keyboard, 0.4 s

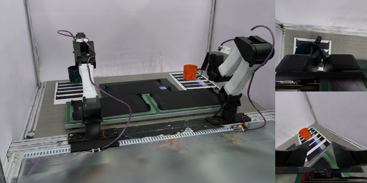R 431 413 1354, 41 0 91, 88 27 -40, 88. L -348 467 1531, -24 66 71, 95 0 32, 7. Camera 565, 0 38 93, 100 0 0

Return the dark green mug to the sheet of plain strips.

L> d1 f11 s3 x7
